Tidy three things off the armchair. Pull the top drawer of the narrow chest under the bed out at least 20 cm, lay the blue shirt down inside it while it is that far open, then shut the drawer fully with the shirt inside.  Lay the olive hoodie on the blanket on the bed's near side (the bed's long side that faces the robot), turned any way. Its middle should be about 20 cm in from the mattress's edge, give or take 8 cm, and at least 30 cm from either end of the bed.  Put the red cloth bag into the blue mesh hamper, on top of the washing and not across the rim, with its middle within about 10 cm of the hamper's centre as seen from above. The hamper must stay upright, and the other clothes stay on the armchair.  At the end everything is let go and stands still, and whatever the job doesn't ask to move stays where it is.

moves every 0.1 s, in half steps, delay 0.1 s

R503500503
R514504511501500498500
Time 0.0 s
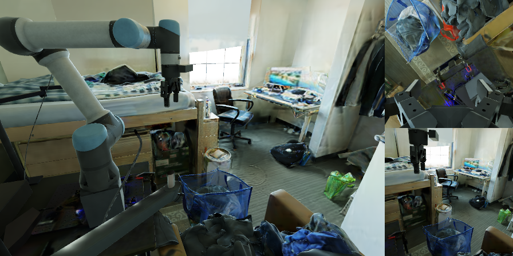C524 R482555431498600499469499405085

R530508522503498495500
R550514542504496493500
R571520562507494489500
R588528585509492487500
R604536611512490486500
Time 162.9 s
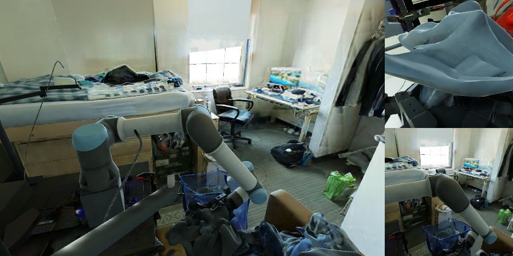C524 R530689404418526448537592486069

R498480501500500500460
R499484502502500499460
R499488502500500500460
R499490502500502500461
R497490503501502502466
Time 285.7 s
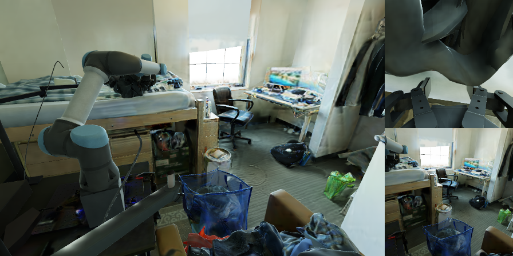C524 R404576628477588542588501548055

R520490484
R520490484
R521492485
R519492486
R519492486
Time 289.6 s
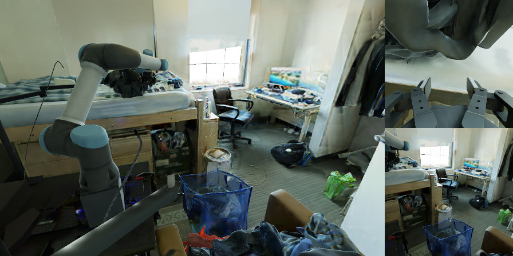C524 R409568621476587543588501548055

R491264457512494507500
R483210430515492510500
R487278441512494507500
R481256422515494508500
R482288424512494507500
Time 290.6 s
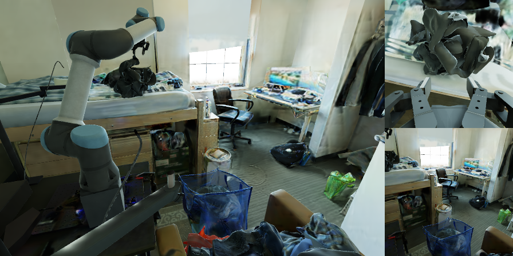C524 R404505606467579551585501553055

R505488496
R503492497
R502494499
hold
hold
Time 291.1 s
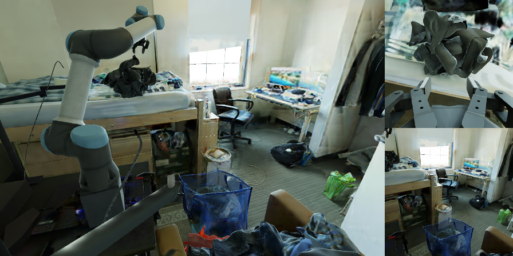C524 R405503605468579552585500553055

hold
hold
R500504500
R500504500
R500504500
R500504500
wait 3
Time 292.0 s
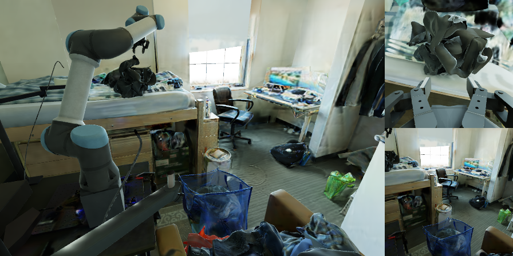C524 R405502605468579552585500553055

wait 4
R498514507
R496556520498502499500
R489616539495506497500
R478686552491510497500
R465752558488514495500
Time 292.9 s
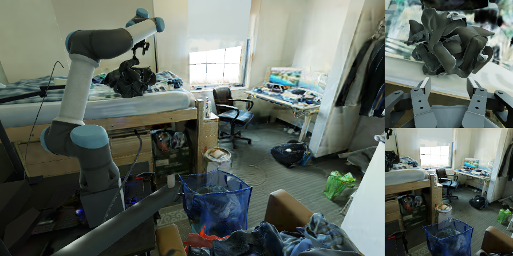C524 R405506606468579552585500552055

R468716547489512497500
R459746537489514497500
R452760522488514495500
R460710514491512497500
R456718500491512497500
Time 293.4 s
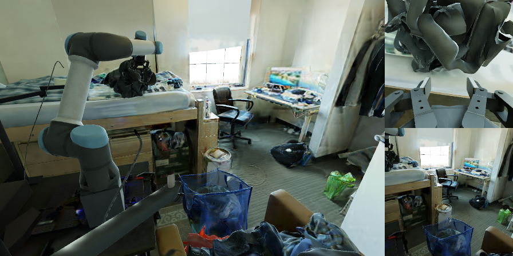C524 R400541613474582550589500546055

R457700490493510496500
R463670488493510498500
R471624488495506497500
R481582491
R488550495
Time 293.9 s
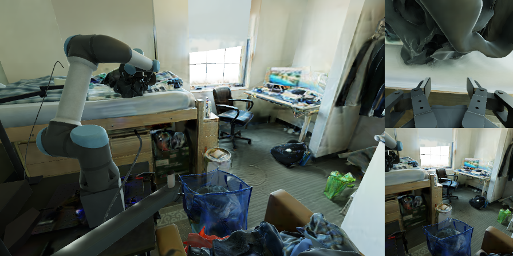C524 R394566613478584549591500541055

R493532498
R496522499
R496516501
R498510501
hold
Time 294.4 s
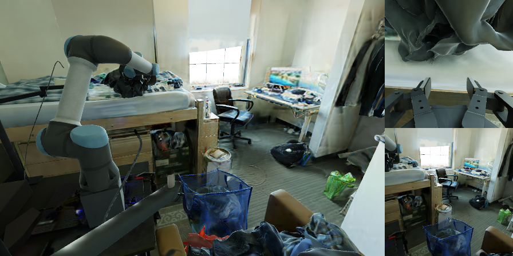C524 R393571612478585548591500541055

hold
R500496500
R500494500
R500494500
R500494500
R500494500
R500494500
R500494500
R500494500
R497500511
R492504521
R488508531
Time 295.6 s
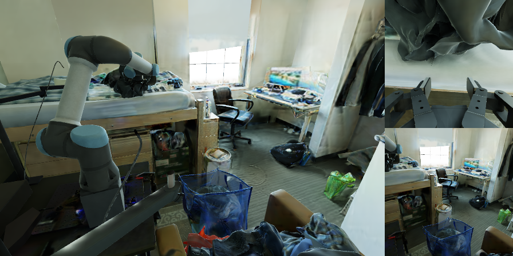C524 R393572612478585548591500541055

R484518536
R484520536
R482524539
R482526539
R481526541
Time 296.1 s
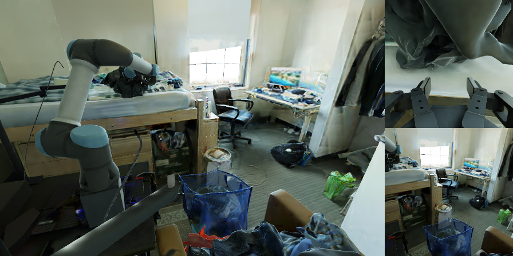C524 R391572617478585549591500541055

R481528543
R482526539
R483524541
R483522541
R481522543500500500500
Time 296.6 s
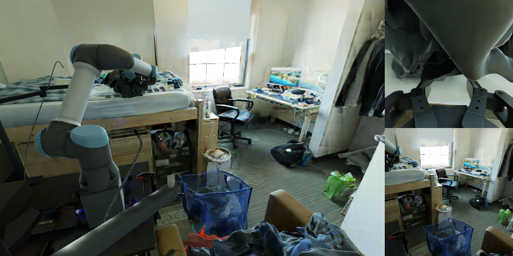C524 R388574623478585549591500541055

R485522534
R486520536
R484518536501500502500
R483516534
R480514537503500503500
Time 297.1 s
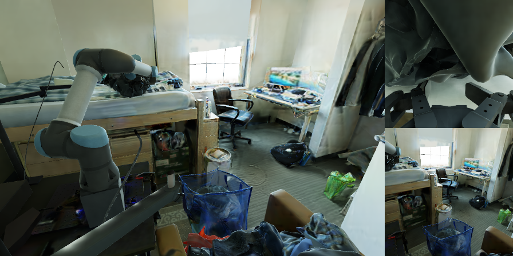C524 R387575629478584549591500541055

R478514538
R479514535
R479518535
R479522533501500502500
R478524532
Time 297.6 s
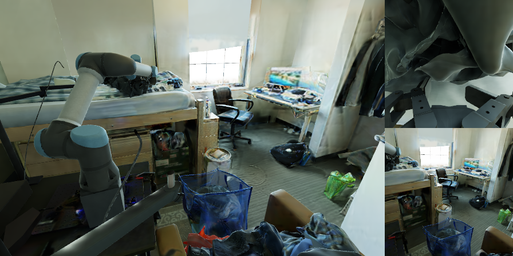C524 R385574635478583552591499541055

R479528527
R480530525
R482532522499500502500
R483534520
R484534517
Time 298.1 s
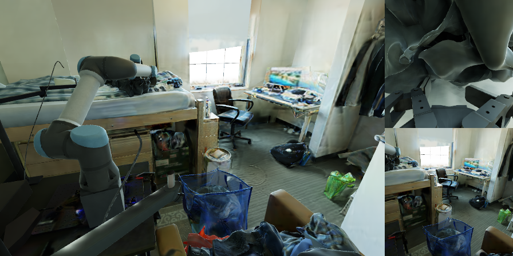C524 R383573639477582553591499540055

R486536517
R486536515
R487536512
R488538510
R488538510
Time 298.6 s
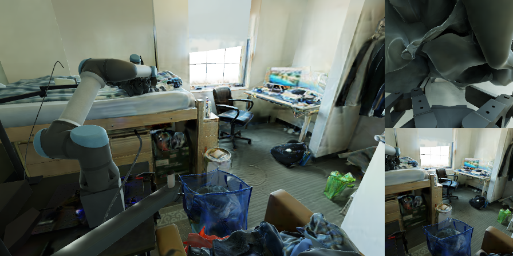C524 R381572642477581554592499540055

R490538509
R490540507496498501500
R490540507
R490540507
R490540507
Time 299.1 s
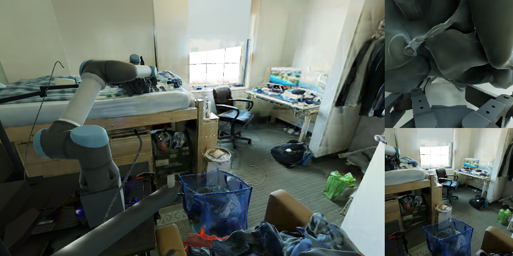C524 R381572643477580555591499540055

R490540507
R491542505
R491542505
R491542505
R491542505
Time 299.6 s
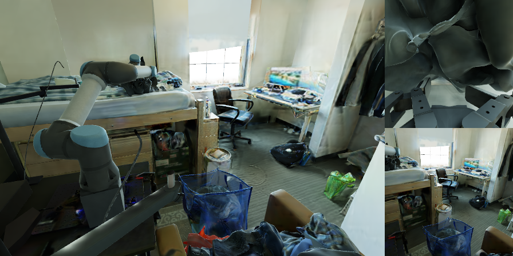C524 R380572645477580555591499541055

R492542507
R493544506494500502500
R495544504
R496544501
R496544501
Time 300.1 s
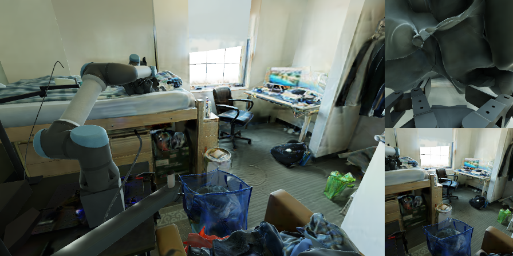C524 R379571646476580555591499541055

R498544499
R498544499
R499544498
R499544498
R499544498
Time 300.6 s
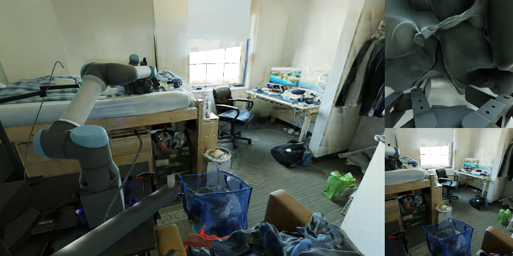C524 R379571646476580555591499541055

R499544498
R499544498
R499544498
R499542498
R501542498
R501542498
R501542498
R501542498
R501542498
R501542498
R501542498
R501542498
R501540498
R501540498
R502540499
R502540499
R502540499
R501540498
R501540498
R501540498
R501540498
R501538498
R501538498
R502538499
R502538499
R502538499
R502538499
R503538497
R503536497
R504536499
R504534499
R504534499
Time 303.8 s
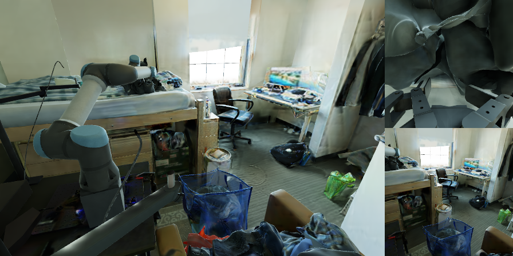C524 R378573646476580555591499541055

R504534499
R503522497
R503510497
R505498494
R505486494
R505476496
R508468491
R511462486
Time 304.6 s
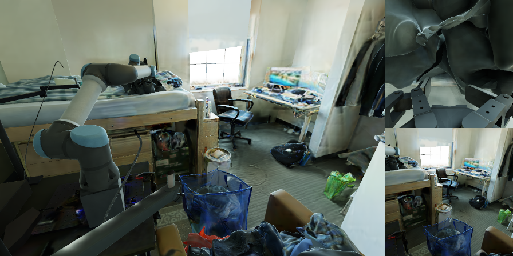C524 R378572645476581553591500541055

R515458481
R516456476
R517456474
R517458474
R516462476
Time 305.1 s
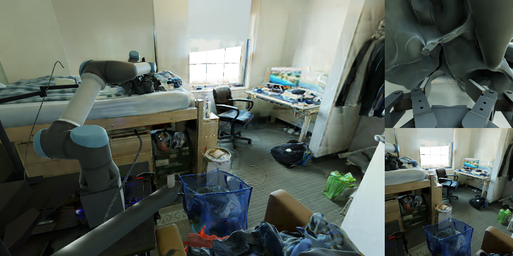C524 R379567643476581553591500541055

R516464476
R517464474
R517464472
R519462472
R518462470
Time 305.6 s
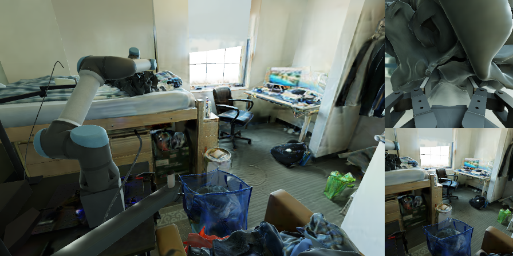C524 R381560639476581553591500541055

R518460470
R517464472
R513474480
R511482486
R508490491
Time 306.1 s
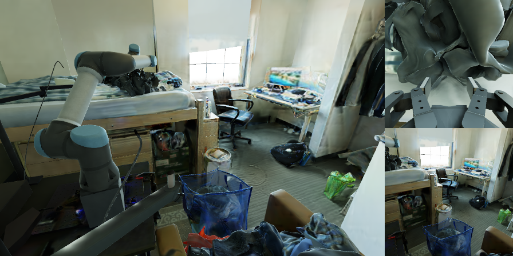C524 R383555635476581553591500541055

R507496496
R505498496
R506500498
R504500499
hold
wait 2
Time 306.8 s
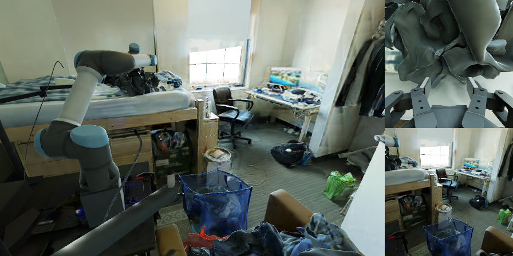C524 R384554634476581553591500541055

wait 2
R515466487502500501500
R553386453505500503500
R596286401507500504500
R587302407507500504500
R605246362509500503500
R578308389507500502500
R579290366507500502500
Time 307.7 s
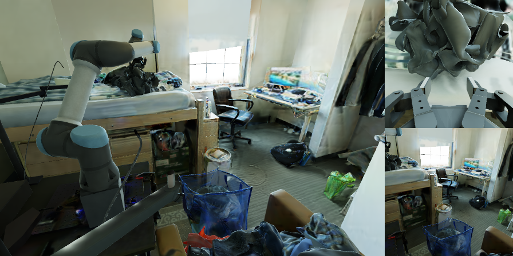C524 R395529623475579556591501541055

R565320376507500502500
R547366405
R529412435
R516454464
R508478483
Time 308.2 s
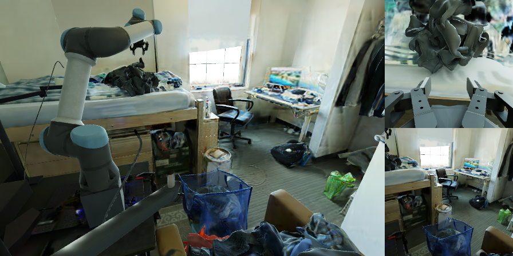C524 R404504607474577558591500541055

R502492493
hold
R497508505
R498510507
R498510507
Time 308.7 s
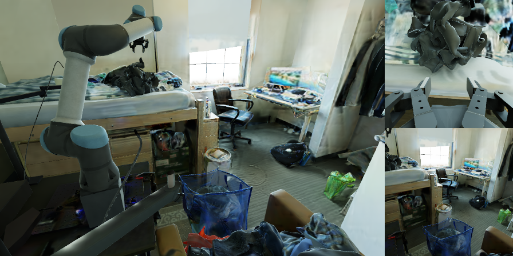C524 R405501604474577559591500541055

R498510507
R498510507
R497508505
R499506504
R499504502
hold
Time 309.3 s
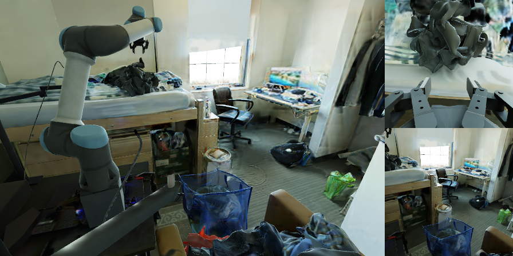C524 R405503605474577559591500541055

hold
R500496500
R501496498
R501496498
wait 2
R526518505496506501500
R601578516488520502500
R714672524473544502500
R703666523475542501500
